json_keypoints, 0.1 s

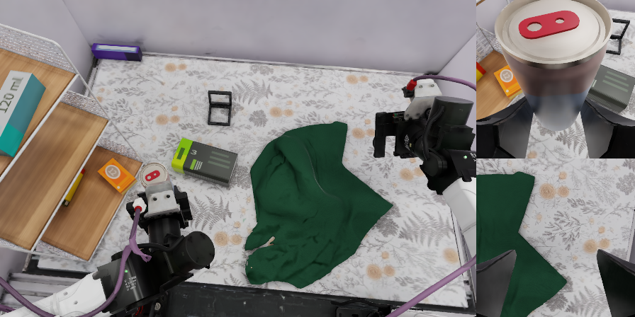R 413 -306 202, 72 0 -70, 14 -98 15, 92. L 230 215 219, 93 31 -18, 31 -95 -5, 53. Camera 54 50 854, 39 2 -92, 8 -100 2
{"right": {"points": [326.6, -305.3, 285.6, 404.9, -250.9, 193.7, 420.3, -360.5, 210.1]}, "left": {"points": [118.0, 177.3, 239.9, 241.2, 180.4, 216.8, 218.6, 249.5, 220.3]}}

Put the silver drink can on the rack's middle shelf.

{"right": {"points": [326.7, -305.2, 285.7, 405.0, -250.9, 193.9, 420.3, -360.5, 210.3]}, "left": {"points": [116.7, 199.8, 267.9, 231.8, 232.2, 249.0, 219.4, 261.2, 249.8]}}
